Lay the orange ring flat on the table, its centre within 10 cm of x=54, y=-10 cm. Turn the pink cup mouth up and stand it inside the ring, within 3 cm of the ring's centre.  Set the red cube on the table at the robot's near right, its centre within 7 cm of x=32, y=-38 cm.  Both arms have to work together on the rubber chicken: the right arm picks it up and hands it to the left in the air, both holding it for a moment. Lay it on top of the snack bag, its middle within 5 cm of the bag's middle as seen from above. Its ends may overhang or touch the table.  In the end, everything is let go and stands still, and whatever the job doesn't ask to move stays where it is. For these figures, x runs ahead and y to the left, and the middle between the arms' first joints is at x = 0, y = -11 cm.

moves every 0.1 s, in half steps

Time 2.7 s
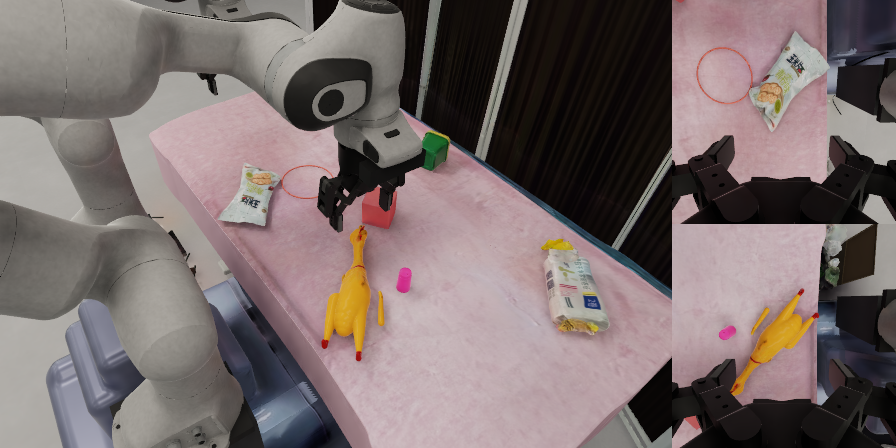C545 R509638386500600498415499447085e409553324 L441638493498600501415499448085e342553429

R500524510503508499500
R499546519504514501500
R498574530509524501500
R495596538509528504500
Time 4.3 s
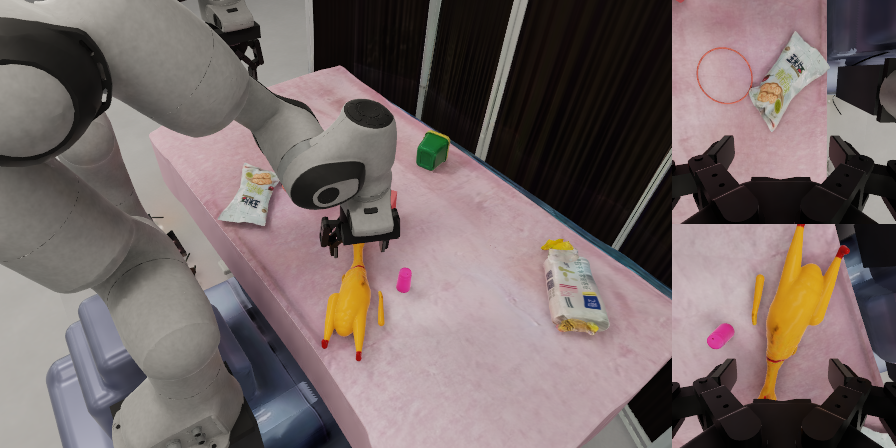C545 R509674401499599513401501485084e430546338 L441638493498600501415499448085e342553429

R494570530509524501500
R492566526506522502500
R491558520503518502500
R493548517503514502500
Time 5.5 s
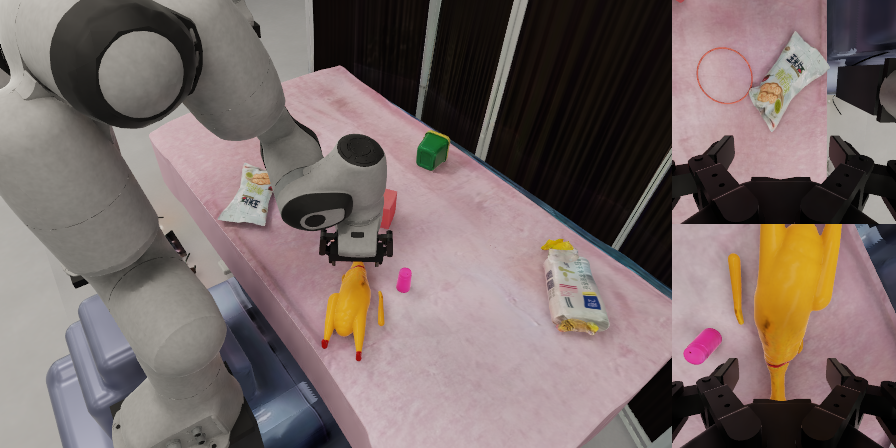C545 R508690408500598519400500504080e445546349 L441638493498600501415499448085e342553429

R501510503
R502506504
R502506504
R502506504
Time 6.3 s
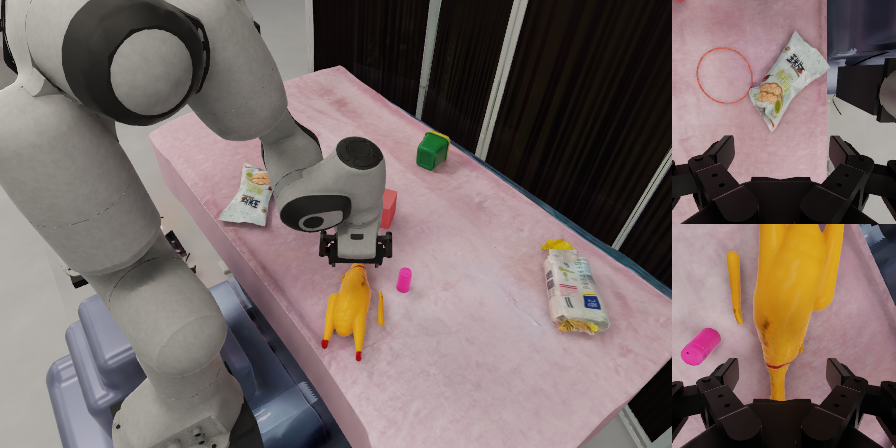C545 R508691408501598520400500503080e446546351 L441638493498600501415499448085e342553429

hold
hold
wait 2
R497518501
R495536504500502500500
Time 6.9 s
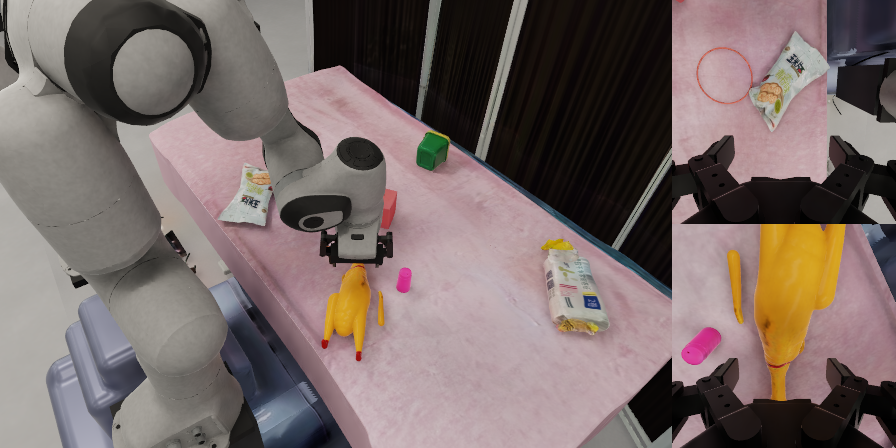C545 R508691409501598520400500504080e447546352 L441638493498600501415499448085e342553429

R495558507
R496576509
R502578511
R504576515
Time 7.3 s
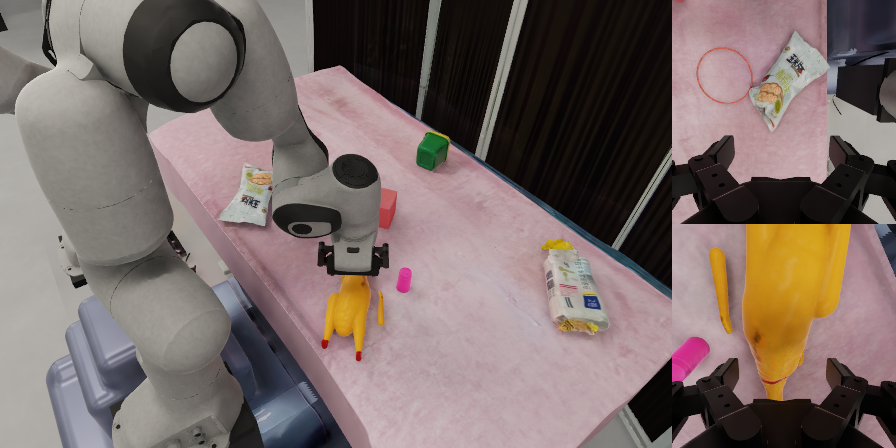C545 R507700409501598521400500505080e454549359 L441638493498600501415499448085e342553429

R505564518
R504552519
R505534518
R505518513
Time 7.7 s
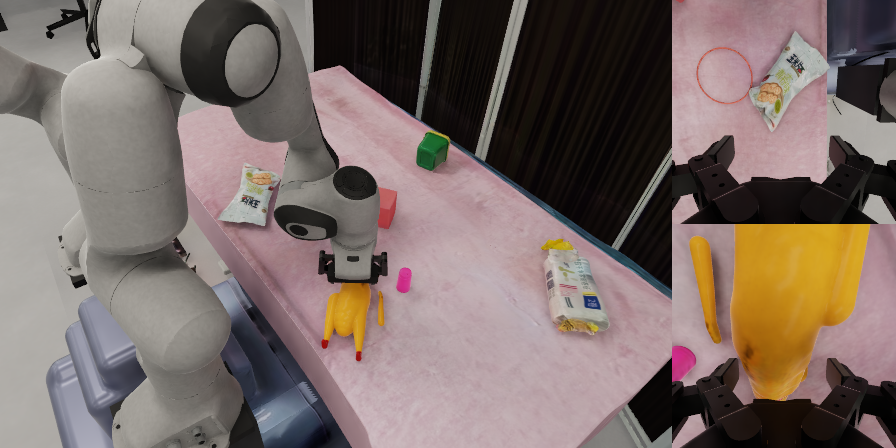C545 R507707410501598519400500504080e460552367 L441638493498600501415499448085e342553429

R504508508
R505500506
R504498505502500501460
R502496504502500501460
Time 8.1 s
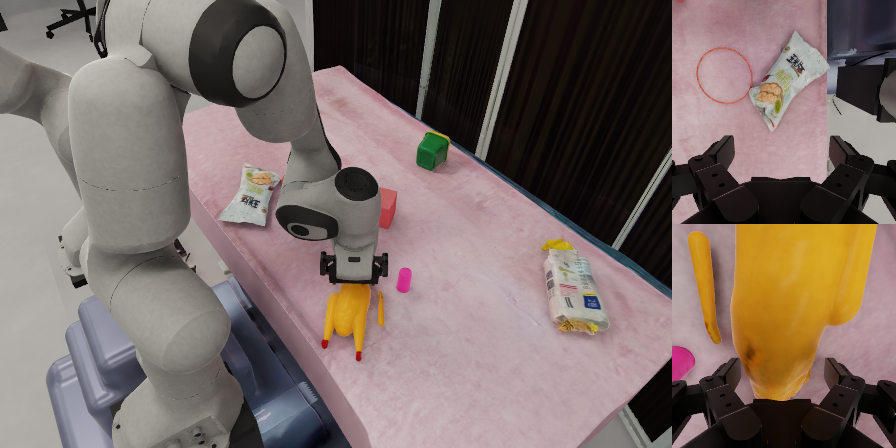C545 R508708411501598519400500504072e462553368 L441638493498600501415499448085e342553429

R502498504502500501460
R499498502502500501460
R499500502502500501460
R499500502500500500460
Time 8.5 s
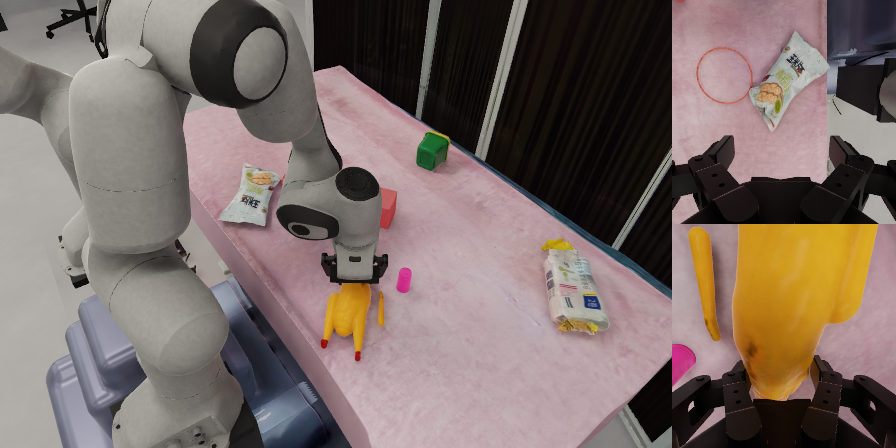C545 R508708411501598520400500504051e462553368 L441638493498600501415499448085e342553429

R500500500500500500460
R500500500499500502460
hold
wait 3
R500476500
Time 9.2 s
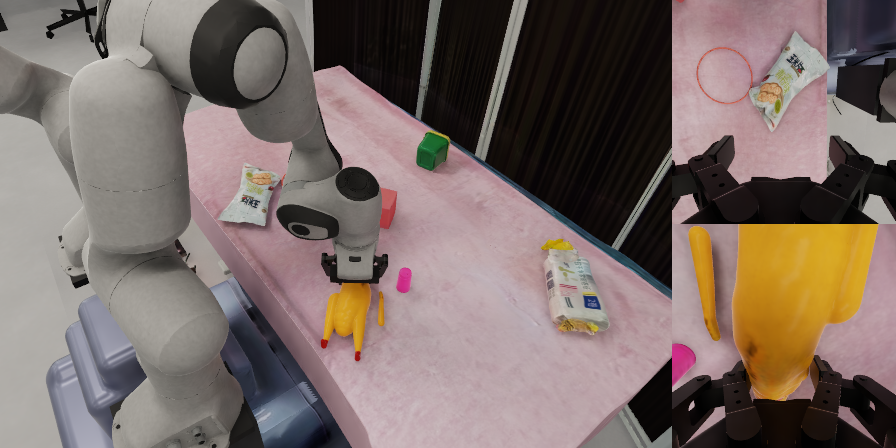C545 R508708411501598520400500504050e461553367 L441638493498600501415499448085e342553429

R500454500
R497414498501502503460
R487380494501504503460
R477374491502504504460
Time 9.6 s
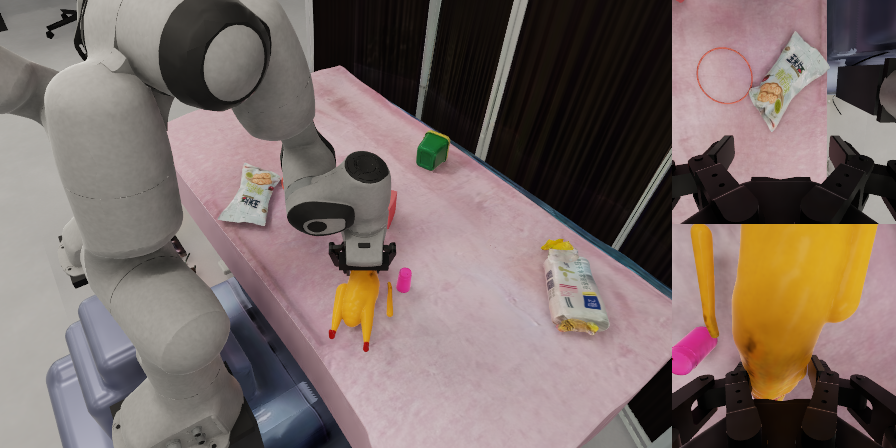C545 R512699413501598519400501502047e457550362 L441638493498600501415499448085e342553429

R469380486503504502460
R465418481
R467452477
R471480475498504503490
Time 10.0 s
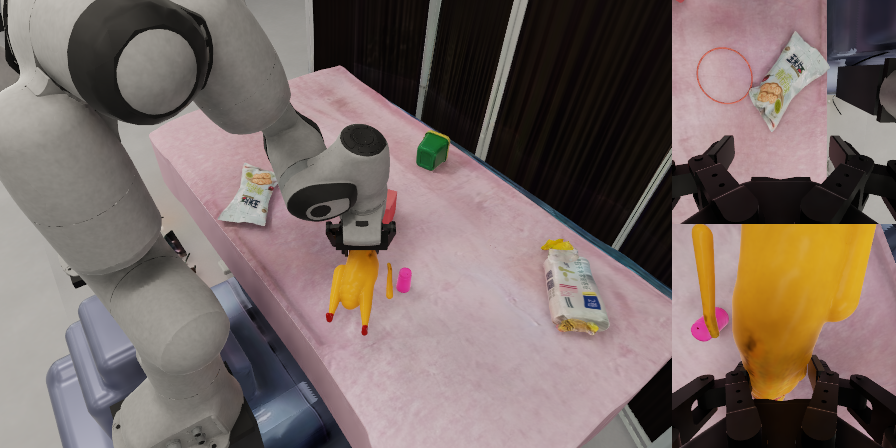C545 R511687414502598522400502503047e447546351 L441638493498600501415499448085e342553429

R477494477495504504490
R480498479495504504490
R483496483497504505490
R486494485
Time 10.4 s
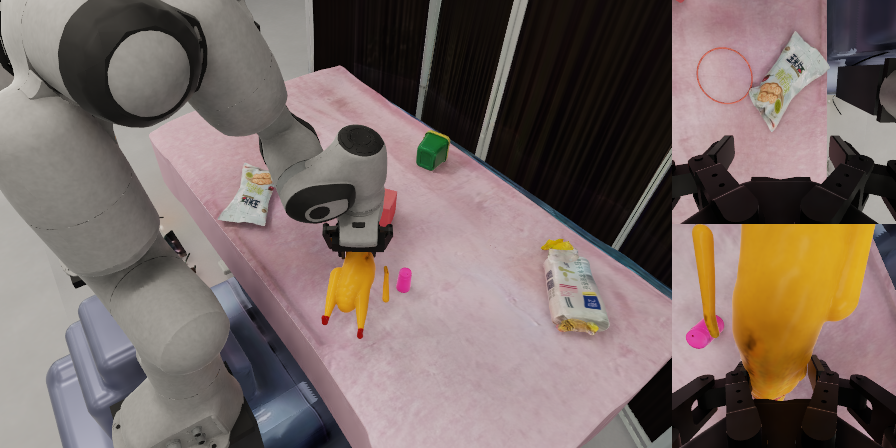C545 R509688412501598520400500504047e446546350 L441638493498600501415499448085e342553429

R491492492
R495492497
R494494501
R496498502
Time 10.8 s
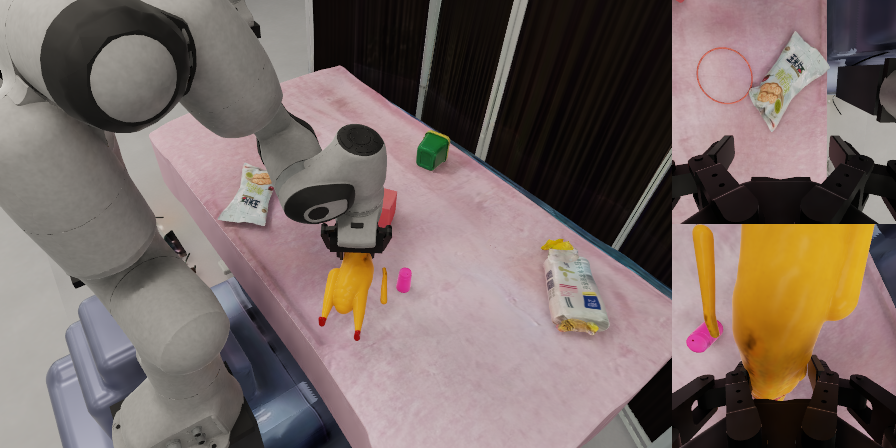C545 R508686411501598520400500505047e444546348 L441638493498600501415499448085e342553429

R498502503
R499504504
R501504503
R502504504
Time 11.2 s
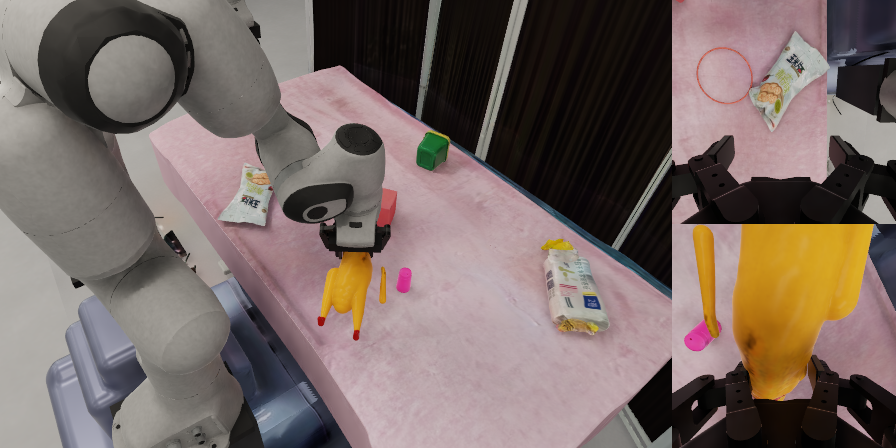C545 R508686411501598520400500504047e444546347 L441638493498600501415499448085e342553429

R503504502
R503504502
R503504502
R503504502
R503504502
R503502502
R503502502
R503500502
R505500503
R505500503
R505500503
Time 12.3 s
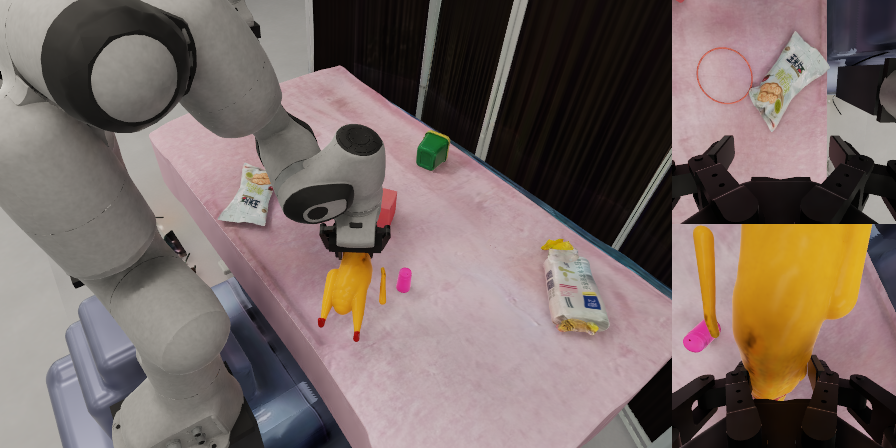C545 R508687411500598520400499504047e444546348 L441638493498600501415499448085e342553429

R503500502
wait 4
R496488517500488500490
R489476534498474499490
R481468560498460499490
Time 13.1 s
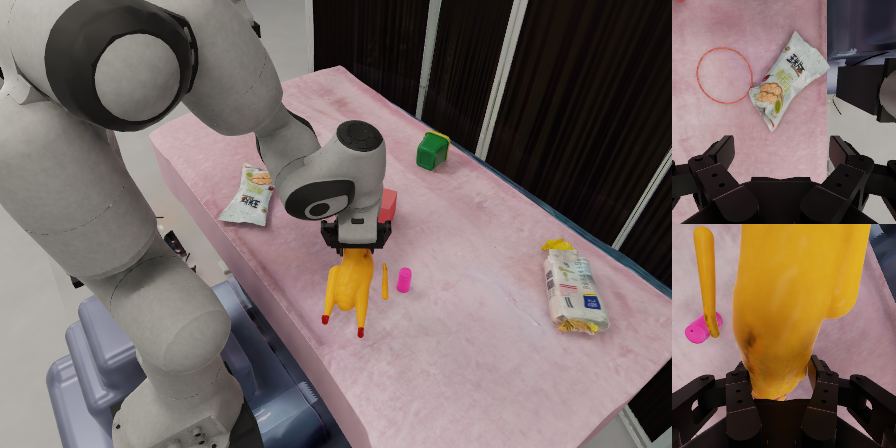C545 R508685414500598520400501500047e444546348 L441638493498600501415499448085e342553429

R472462576497452501490
R473468564497458501490
R473476567496460502490 L518508495495498497500
R471482570496462502490 L533516491491498496500
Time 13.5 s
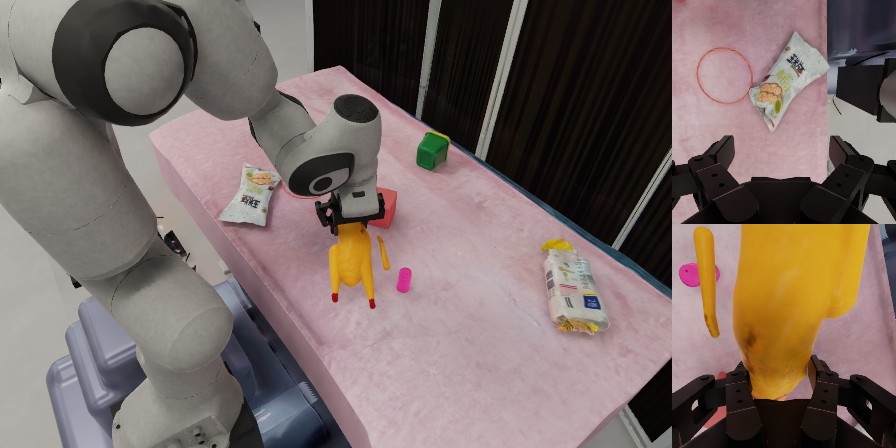C545 R504680425498598521402502481047e444546349 L441638493498600501415499448085e343553429

R470486579493460503490 L551524486486496493500
R477492557493468503490 L544522489489496495500
R478496560493470503490 L559530485483496493490
R480498561494470501490 L573536482480494491490
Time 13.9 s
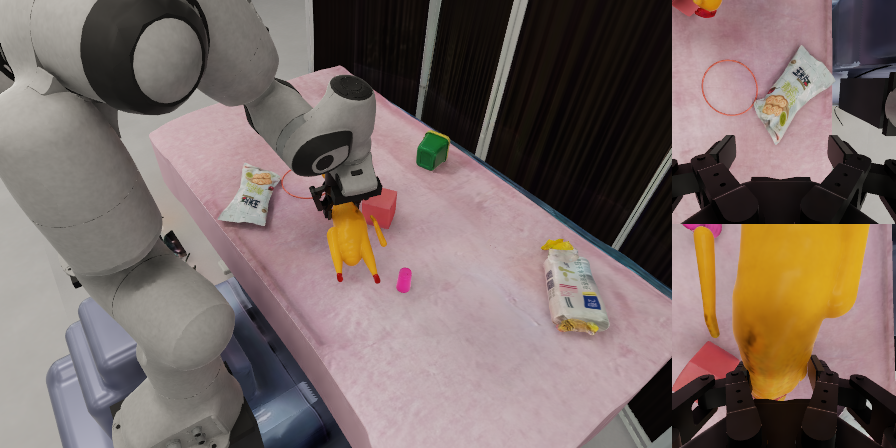C545 R501679436495598519405501468047e446546353 L447641491501600495416499446079e347551432

R477498572494466501490 L588542478475492490493
R480498561496470502490 L577538483478494492500
R478498563495468504490 L579540484477494491495
R478498563493466503490 L585540483475492490495
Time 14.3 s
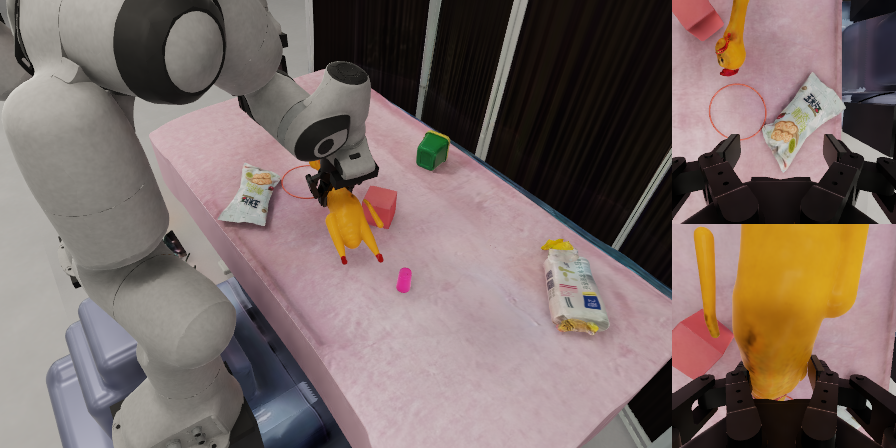C545 R497678446492598518410501456047e448548358 L458647488506599485418497444072e355548439

R478498567494462501490 L593544482475492487495
R483498556494468501490 L578538486480496491500
R483498549494472501490 L578540486478498490494
R486498541494474501490 L583542485476496489494
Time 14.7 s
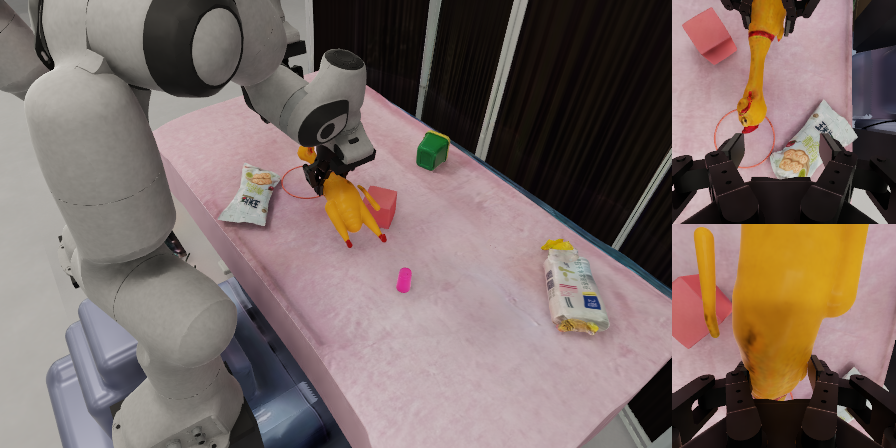C545 R495678456490598517417501445047e451549363 L468652485512596475420494441066e365546445

R487498540494474501490 L592546483475496487500
R491498530494478501490 L576540489480496491500
R493498517494482501490 L566554485486498493500
R497498505494488501490 L558566479490500493500
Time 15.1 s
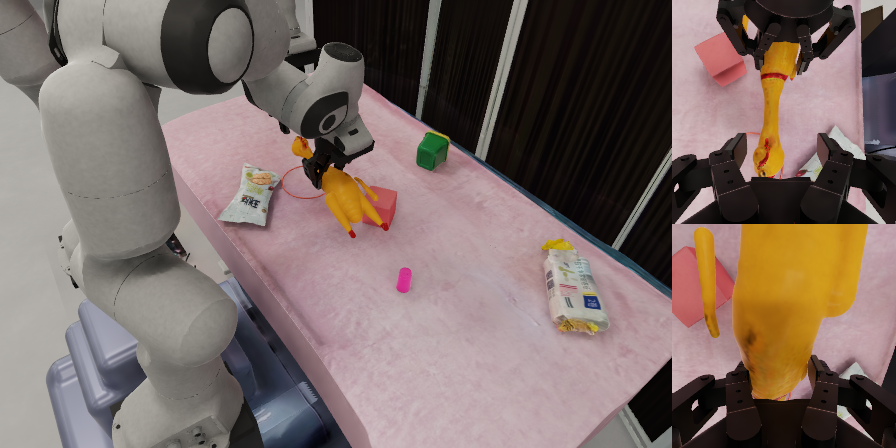C545 R493678461489598516421501439046e452550367 L478658482517593466421492439064e375546451

R498498496494490501490 L549566478492500494500
R497496493494492501490 L538568477493500495500
R498496492494492501490 L528562481
R498496492496492499490 L524556483
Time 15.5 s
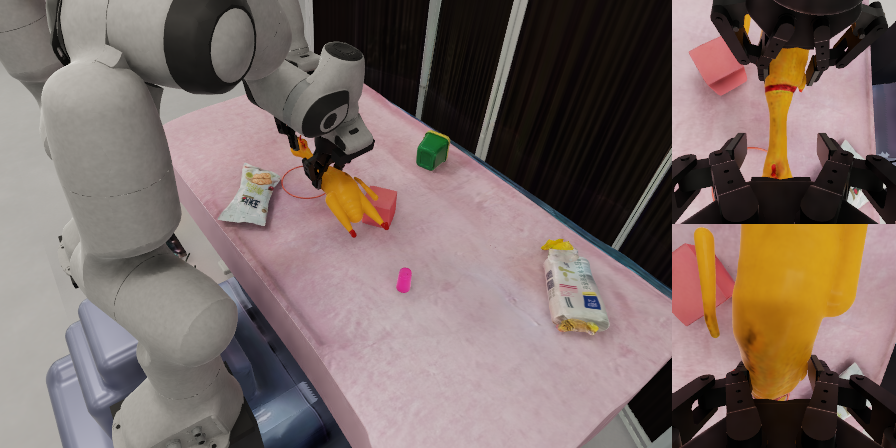C545 R493678461489598514422500438046e453551367 L483667479518591464421491439064e383546453

R499496494497494501490 L519548484
R501496496 L516540484
R501496496 L512530489
R502498497 L510526490
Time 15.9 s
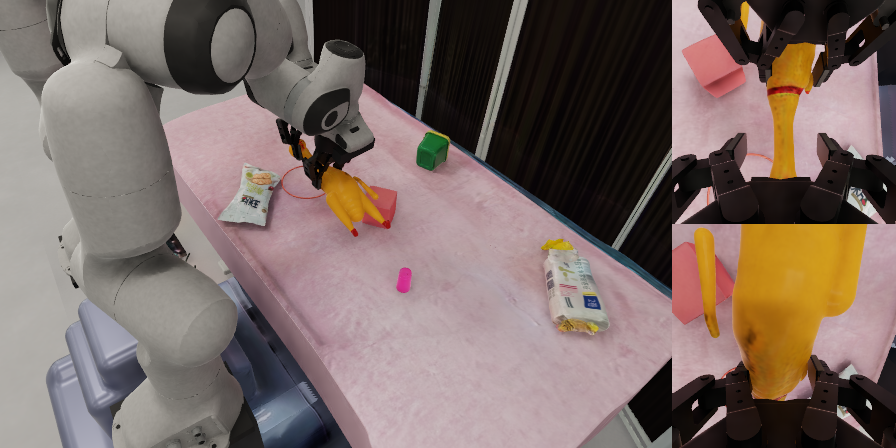C545 R493678461488598513423499436046e453551367 L484672477518591463421491439064e387547455

L510524490
L510524490
L509526487
L508528488
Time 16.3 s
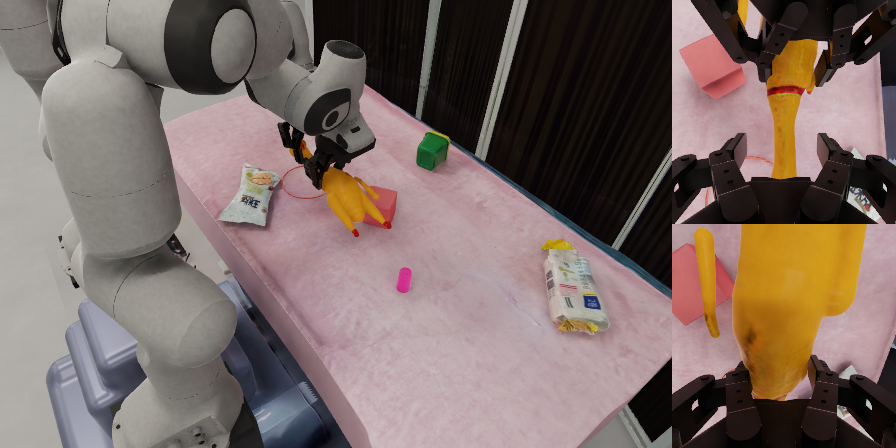C545 R493678461488598513423499436046e453551367 L485674476518591463421491439064e389547455

L507524490
L506520492
L505514493
L505510493501502498460
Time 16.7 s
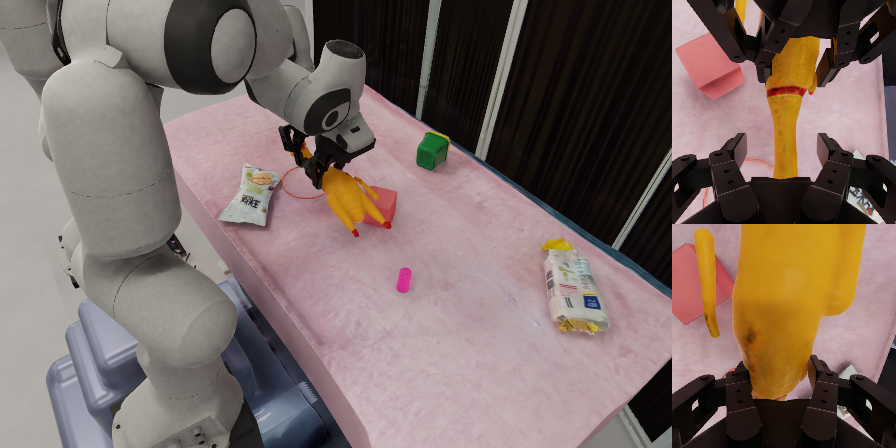C545 R493678461488598513423499436046e453551367 L485676476518591463421491439062e390548455

L503508495501502498460
L503508495501502498460
L503508495499502497460
L502508497499500497460
